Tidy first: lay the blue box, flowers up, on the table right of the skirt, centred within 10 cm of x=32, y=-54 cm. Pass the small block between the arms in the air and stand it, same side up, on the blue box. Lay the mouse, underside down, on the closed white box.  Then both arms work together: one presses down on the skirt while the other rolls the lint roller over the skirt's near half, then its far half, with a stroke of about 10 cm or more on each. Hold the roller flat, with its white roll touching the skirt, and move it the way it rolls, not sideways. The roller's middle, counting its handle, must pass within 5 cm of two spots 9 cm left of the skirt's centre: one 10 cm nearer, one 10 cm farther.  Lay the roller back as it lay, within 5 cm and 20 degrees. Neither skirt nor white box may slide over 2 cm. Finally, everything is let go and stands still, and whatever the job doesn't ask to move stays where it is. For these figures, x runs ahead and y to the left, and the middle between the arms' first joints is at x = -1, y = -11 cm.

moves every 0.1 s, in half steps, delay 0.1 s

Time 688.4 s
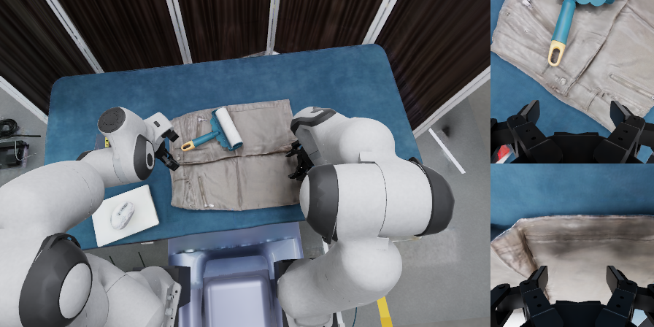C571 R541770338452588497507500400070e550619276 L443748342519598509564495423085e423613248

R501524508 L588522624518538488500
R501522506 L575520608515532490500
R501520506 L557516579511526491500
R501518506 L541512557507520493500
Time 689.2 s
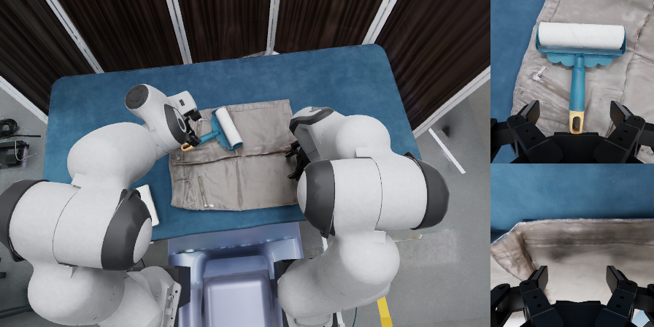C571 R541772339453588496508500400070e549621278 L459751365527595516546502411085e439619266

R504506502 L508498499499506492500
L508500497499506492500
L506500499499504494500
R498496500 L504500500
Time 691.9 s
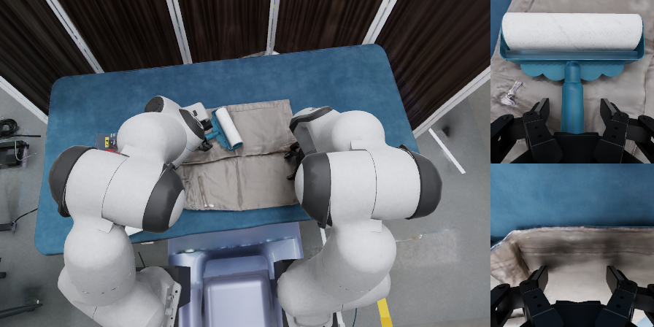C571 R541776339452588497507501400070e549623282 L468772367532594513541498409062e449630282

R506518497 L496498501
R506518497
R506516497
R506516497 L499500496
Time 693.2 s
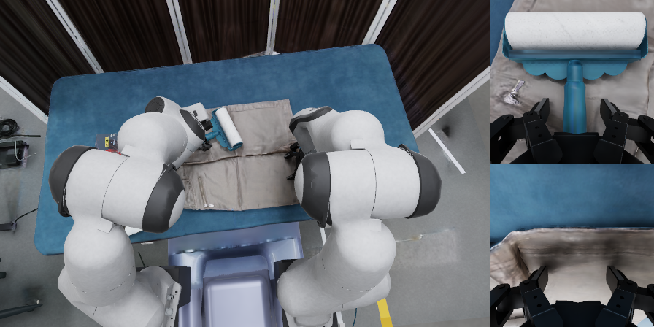C571 R541777339452588497507500400070e549623283 L467772367531594514541500409062e449630282

R506516497
R506516497 L500496500500500500460
R506516497 L500496500500500500460
R506516497 L500496500500500500460
R506516497 L500496500500500500460
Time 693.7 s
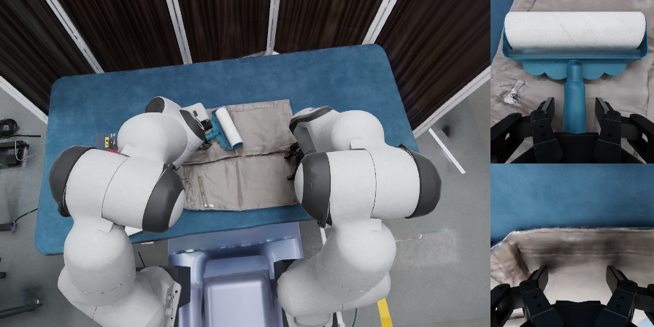C571 R541777339452588497507500400070e549623283 L467772367531594514541500409046e449630282

R506516497 L500496500500500500460
R506516497 L500496500500500500467
R506514497 L500496498500500500473
R506514497 L500496498500500500473
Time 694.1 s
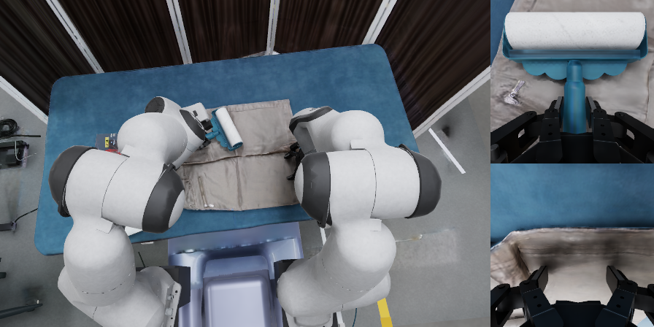C571 R541777339452588497507500400070e549623283 L467772367531594514541500409027e449630282

R506516497 L500480498500500500473
R506516497 L500464500
R506516497 L505438491
R506516497 L510418481
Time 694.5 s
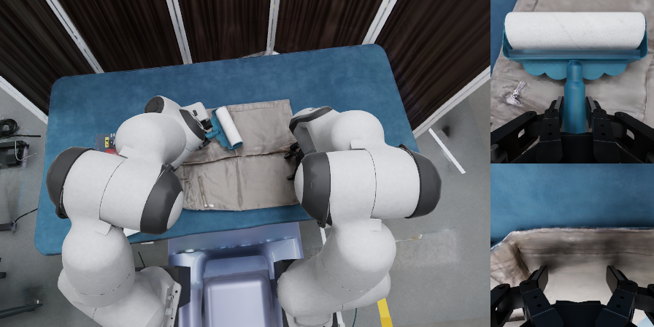C571 R541777339452588497507500400070e549623283 L467770368531594515541501409027e448629281

R506516497 L530426451496506501490
R506516497 L545440425496514503490
R506516497 L571468384493522507490
R506516497 L584490355491528509490
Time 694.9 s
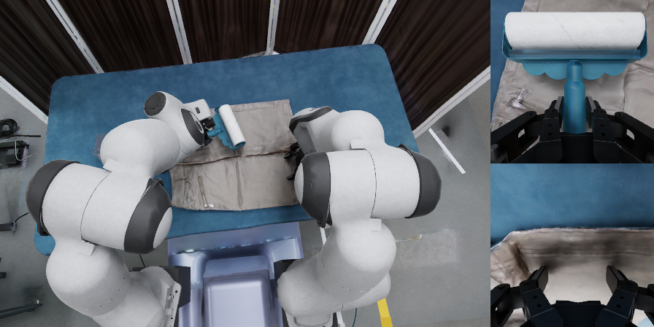C571 R541777339452588497507500400070e549623283 L471760363530594514536502407027e445623273

R506516497 L592504344493530511490
R506516497 L592508344495530511490
R506516497 L579506367497526510490
R506516497 L564504387499522510490
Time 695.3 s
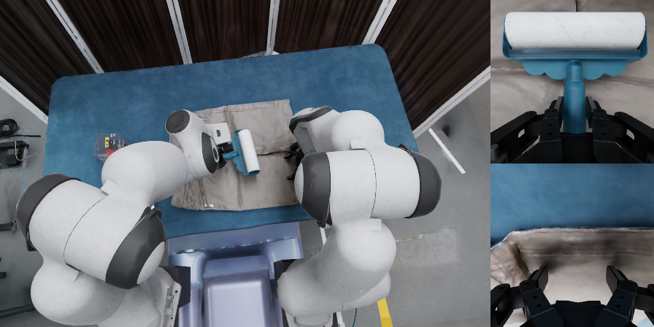C571 R541777339452588497507500400070e549623283 L486761341527596505519500402027e445619264

R506516497 L541500424499514506490
R506516497 L526498449501508506490
R506516497 L513496475
R506516497 L505496491
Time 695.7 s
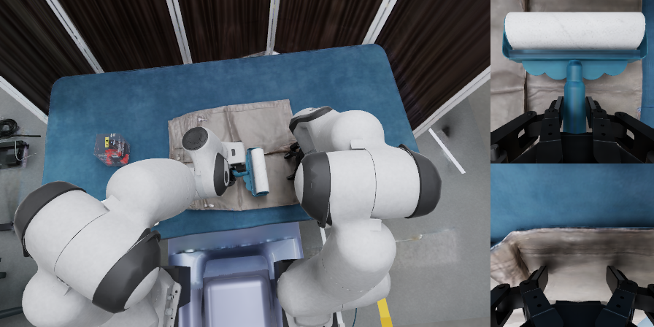C571 R541777339452588497507500400070e549623283 L493762328525597502510500400027e445617259

R506516497
R506516497
R506516497
R506516497
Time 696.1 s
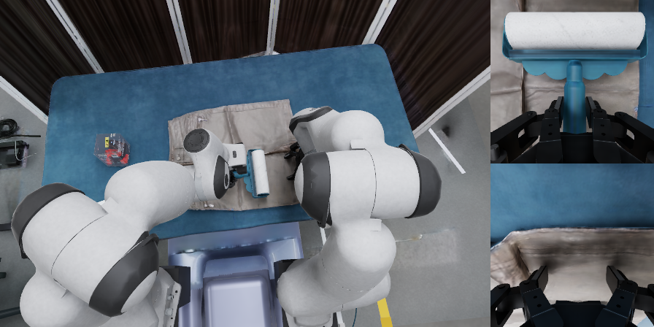C571 R541777339452588497507500400070e549623283 L493761328524597502509500400027e445617258

R506516497
R506516497
R506516497
R506516497
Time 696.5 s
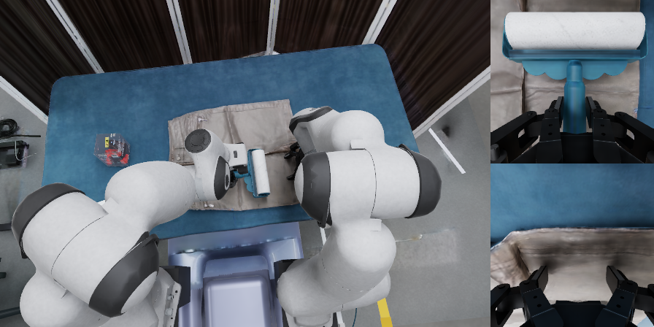C571 R541777339452588497507500400070e549623283 L494761328524597503511500401027e445617258

R506516497
R506516497
R506516497
R506516497 L498518502
R506516497 L498532502
R506516497 L496550501498500502490
R506516497 L496566501
R506516499 L474558501499502508490
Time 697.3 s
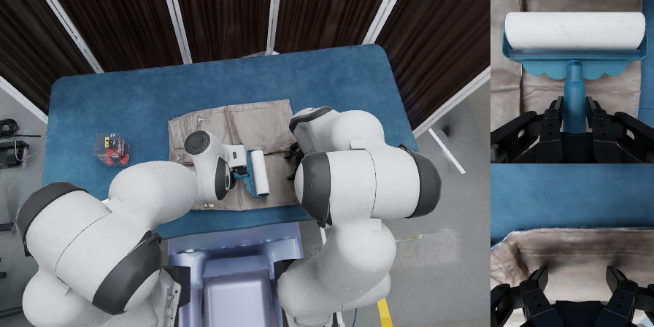C571 R541777339452588497507500400070e549623283 L493764327523597503512500401027e446618259

R506516497 L453544502499504510490
R506516499 L431528504499504510490
R506516499 L411516501499504512490
R506516499 L398508498499504512490
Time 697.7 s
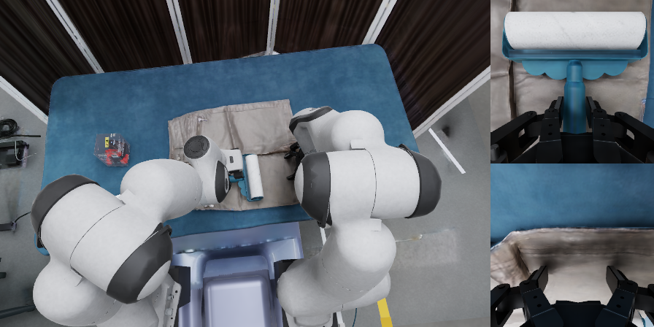C571 R541777339452588497507500400070e549623283 L487769326519598502512500401027e448619262

R506516499 L388506492499502512490
R506516499 L389506486496500514490
R506516497 L389506482496498514490
R506516497 L392506481496498514490
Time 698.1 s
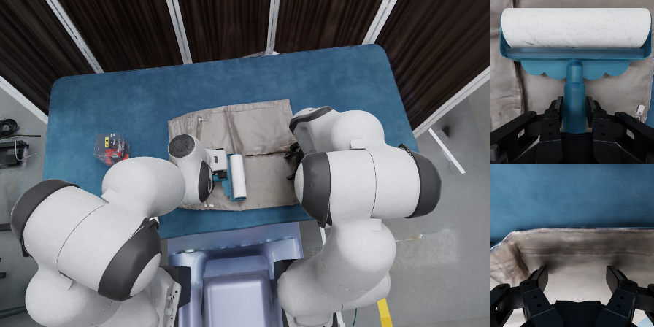C571 R541777339452588497507500400070e549623283 L472769326512599502510501401027e444618261

R506516497 L394504479496498514490
R506516497 L404502480497500512490
R506516497 L412500481497500510490
R506516497 L439480485497498506490
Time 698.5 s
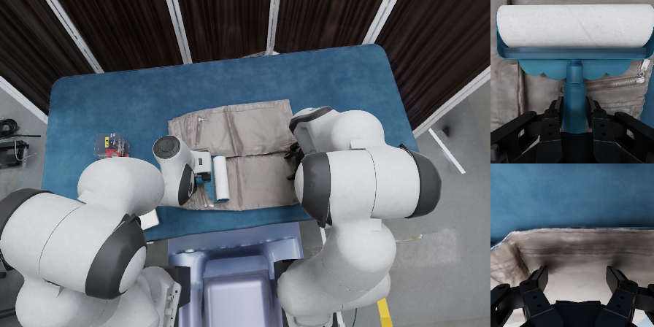C571 R541777339452588497507500400070e549623283 L457769325506600501510501401027e438616259

R506516497 L461462487
R506516497 L491448505
R506516497 L511440522
R506516497 L541452563
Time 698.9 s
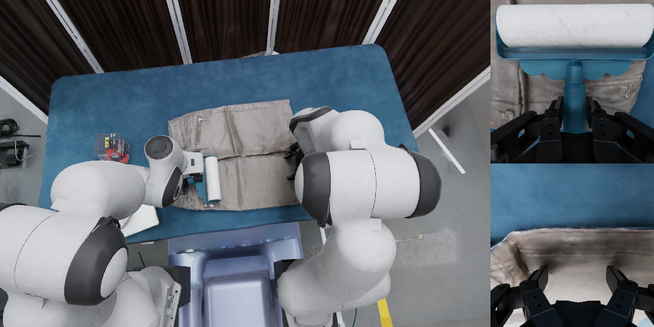C571 R541777339452588497507500400070e549623283 L452766324503600502510502401027e432615256

R506516497 L562468602496498501490
R506516499 L586486639496500503490
R506516499 L605504660493500505490
R506516497 L614522673493502507490
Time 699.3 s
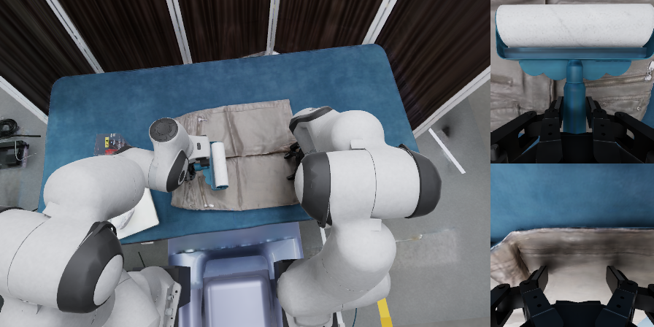C571 R541777339452588497507500400070e549623283 L460758336505600504512503401027e433615256

R506516497 L615534677491504507490
R506516497 L608540674491504507490
R506516499 L602540668491504505490
R506516497 L585546645491502505490
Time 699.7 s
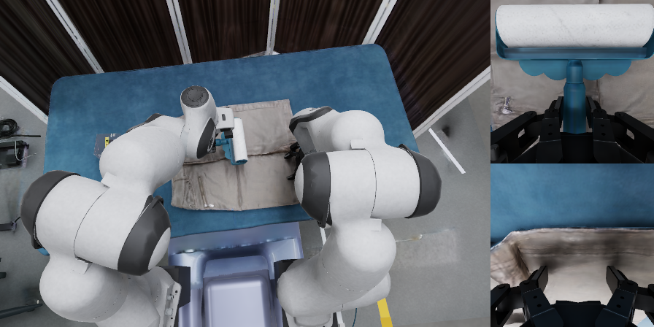C571 R541777339452588497507500400070e549623283 L477757358503600504512504401027e447622269

R506516497 L572550624492502503490
R506516497 L548564586490500503490
R506516497 L531576556490498503490
R506516499 L504572531490498503490
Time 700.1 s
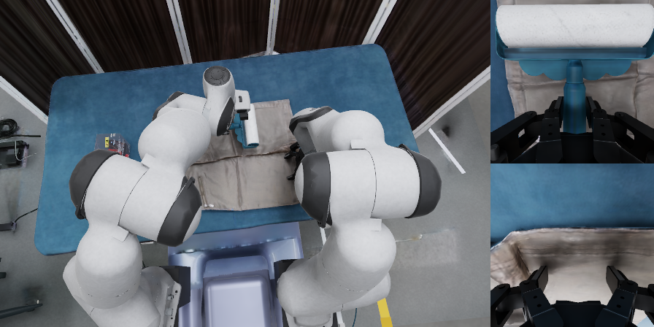C571 R541777339452588497507500400070e549623283 L486762374500600504510504401027e457631279

R506516499 L484562516492498503490
R506516497 L455542509491498505490
R506516497 L431524506493498507490
R506516499 L411518501495500509490
